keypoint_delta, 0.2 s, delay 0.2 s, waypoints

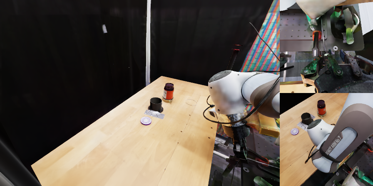R 403 438 262, 39 87 -29, -61 1 -79, 32. Camera 477, 0 50 87, 100 1 0

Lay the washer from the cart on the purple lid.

R502507490498504501490503496
